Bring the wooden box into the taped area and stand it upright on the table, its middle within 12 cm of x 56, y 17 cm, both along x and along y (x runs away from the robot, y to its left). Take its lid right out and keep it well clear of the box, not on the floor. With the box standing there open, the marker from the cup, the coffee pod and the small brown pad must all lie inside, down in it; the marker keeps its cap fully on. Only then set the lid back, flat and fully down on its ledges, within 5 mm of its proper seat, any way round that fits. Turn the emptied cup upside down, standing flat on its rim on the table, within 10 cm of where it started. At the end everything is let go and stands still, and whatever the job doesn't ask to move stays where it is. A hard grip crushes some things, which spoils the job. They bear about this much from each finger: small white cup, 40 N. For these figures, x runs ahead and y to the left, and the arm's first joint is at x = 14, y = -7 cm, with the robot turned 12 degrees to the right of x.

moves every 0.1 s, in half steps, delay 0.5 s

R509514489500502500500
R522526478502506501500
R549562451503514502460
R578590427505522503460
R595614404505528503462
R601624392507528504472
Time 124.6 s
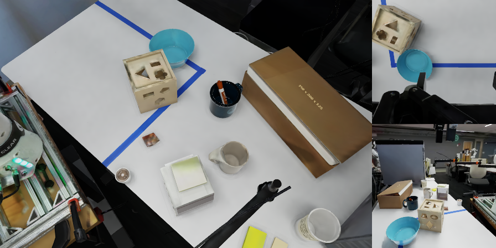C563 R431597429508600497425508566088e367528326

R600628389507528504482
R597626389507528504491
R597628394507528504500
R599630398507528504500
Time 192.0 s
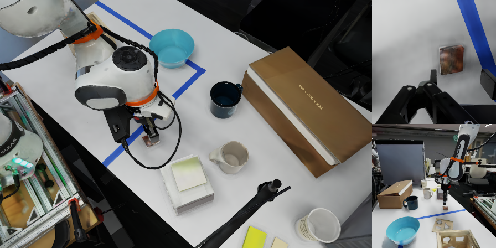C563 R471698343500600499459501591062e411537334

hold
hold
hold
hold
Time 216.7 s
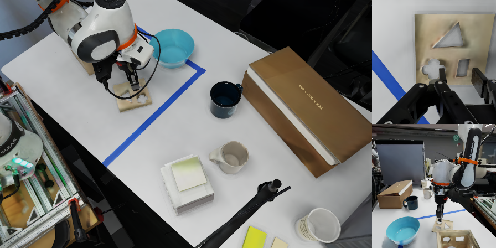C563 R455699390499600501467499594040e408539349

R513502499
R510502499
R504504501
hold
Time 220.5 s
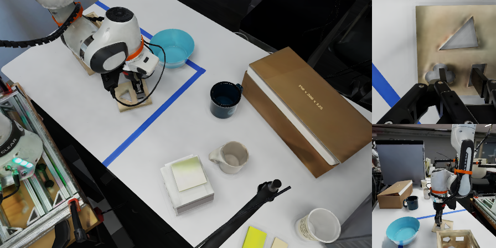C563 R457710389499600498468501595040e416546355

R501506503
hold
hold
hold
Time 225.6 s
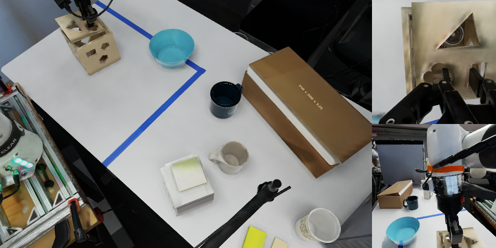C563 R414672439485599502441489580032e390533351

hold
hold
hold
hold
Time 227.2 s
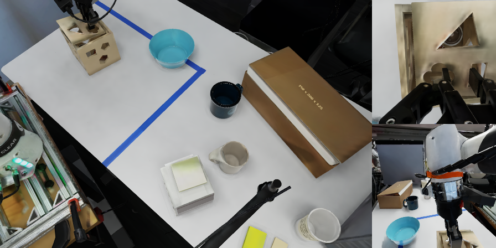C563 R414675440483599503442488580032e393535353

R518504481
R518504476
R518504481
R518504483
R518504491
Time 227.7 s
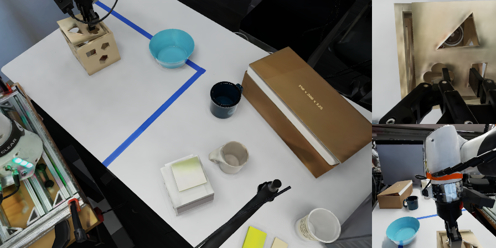C563 R414676440483599503442488580032e393535353

R521504494
R518508498499496494490
R517510499498496492490
R514514500496496488490
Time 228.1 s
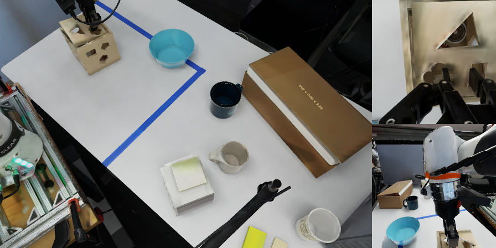C563 R416676439483599503443488581032e394535353

R510516499496498485490
R507516500497500483490
R506516499497500483490
R506516499498500482490
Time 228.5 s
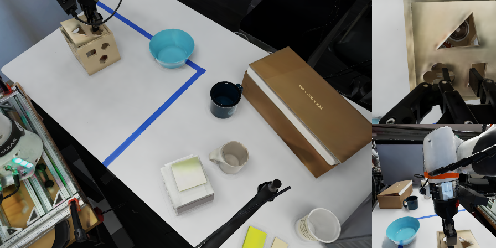C563 R418676439484599503442488581032e394535353

R505516496498500482490
R503514495498500484490
R503512495498500489490
R503510492500500493490
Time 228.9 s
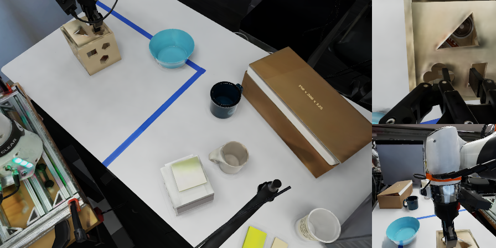C563 R419677439490600501441493580032e394536354

R503508492
R504506491
R504506491
R504506491
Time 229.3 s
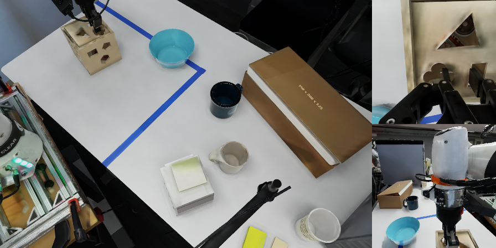C563 R419679440498600500440498580032e394536355

R503504492
R503504492
R503504492
R503504492
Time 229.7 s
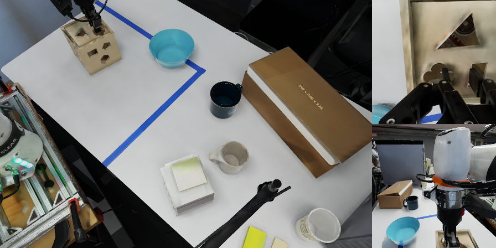C563 R419679440499600501440499580032e394536355

R503504492
R503504492500500500514
R503504492500500500508
R503504492500500500508
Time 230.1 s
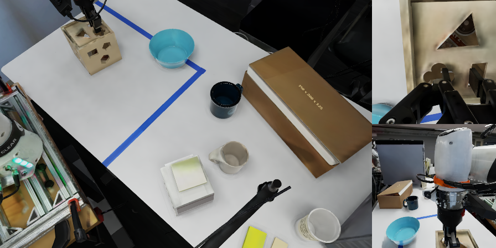C563 R419679440500600500440500580032e393536356

R502502494
R499500497
hold
hold
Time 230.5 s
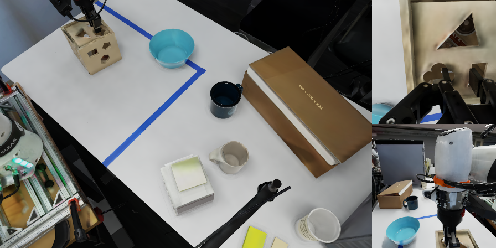C563 R419679440500600501440500580035e393536356

hold
hold
hold
hold
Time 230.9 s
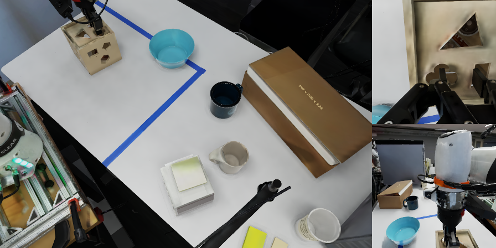C563 R419680439500600501441500580040e393536355

R498484499
R500470500
R500440500
R498414496
R519410479
R543414464
R588444436
R622474413497500505500
R646500395497500505500
R654512391497500505500
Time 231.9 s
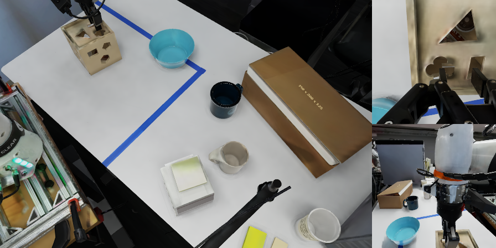C563 R420674439501600502440500580040e390534352

R652516394498500506500
R649516402498498506500
R651518410500498507500
R656520417501498506500
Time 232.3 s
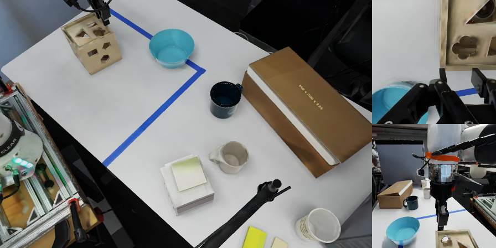C563 R434665432503600501439501579040e387531346

R661522420501498506500
R666524420501498506500
R667524422501498506500
R668524420500500507500
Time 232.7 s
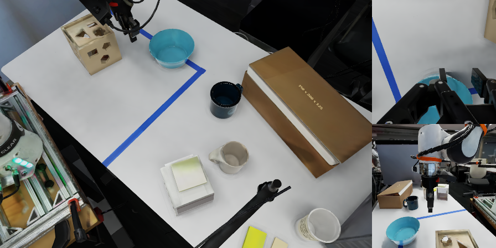C563 R457666414503600500439502579040e392532343

R668526420500500507500
R670526418502498508500
R671526419502498508500
R671528419502498508500
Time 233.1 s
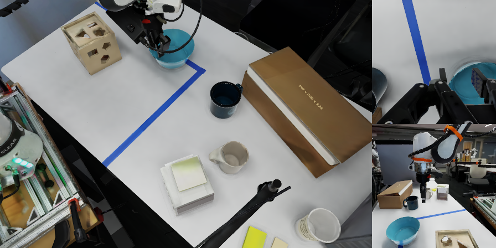C563 R481668399503600500438502578040e401534342

R664528427502500508500
R657528434503500509500
R632526449503500509500
R615524461504500508500
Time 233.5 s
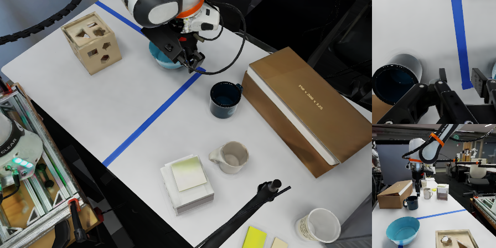C563 R505670384504600499437503578040e413540341

R585522477504500508500
R563518489504500508500
R538514501504500508500
R522510507506500506500
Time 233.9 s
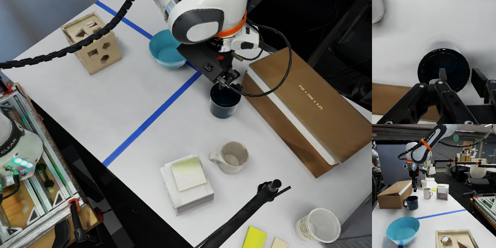C563 R527671370503600498437504578040e425548340

R513510509506500506500
R507508507506502506500
R504508508506502506500
R503508507506502506500
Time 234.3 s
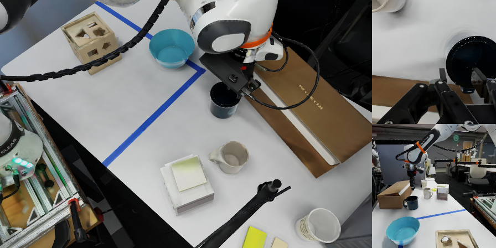C563 R539673365503600498437503577040e433555339

R504508505504500505500
R506506502
R504504501
hold
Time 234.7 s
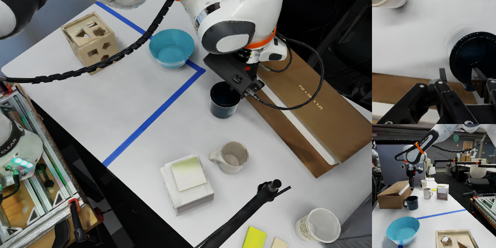C563 R541674365502600498436503577040e434557339

hold
hold
R496498502
R496498502
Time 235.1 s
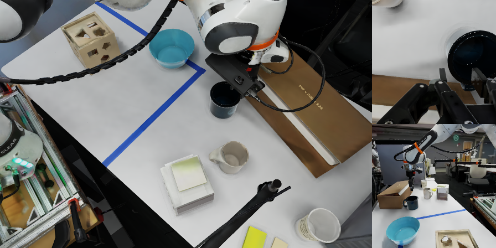C563 R541674365500600500436500577040e435558339

R496498502
R496498502
R496498502
R497498501
R497498501
R497498498
R497498498
R497498498
R497498498
R497498498
R497498498
R497522498
R498548496
R498566496
R506576499
R513562499
R514558500
R517550499
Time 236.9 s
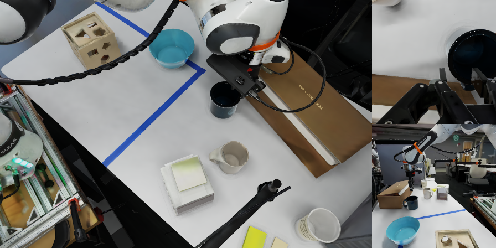C563 R541675366499600500436500577040e436559339

R517540499
R517538499
R517536499
R519534501
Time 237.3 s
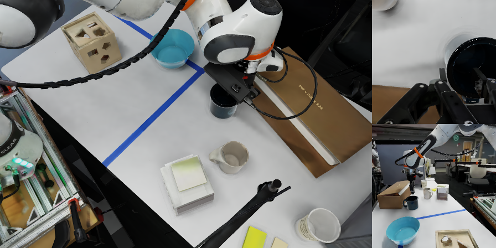C563 R539683365498600500436499577040e438561340

R519534501
R519534501
R519532501
R519530501
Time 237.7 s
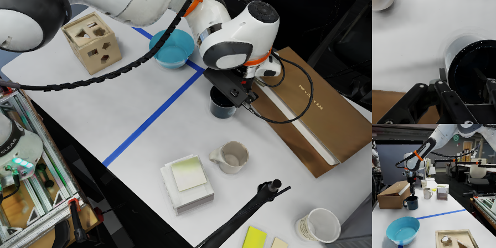C563 R539688365498600500436499577040e439563340

R519528501
R519524501
R521520502
R522518500
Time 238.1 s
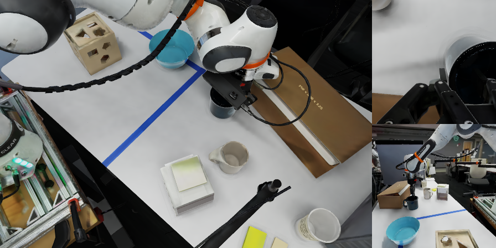C563 R539690365498600500436498577040e440565340

R522516500
R522516500501500496460
R522514500501500496460
R519514501501500496463
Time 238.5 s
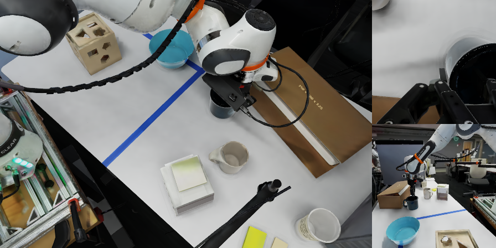C563 R539692365498600500436498577040e441566340

R514510500499500497473
R509506501499500497482
R502506501498500499488
R502506501500500500488
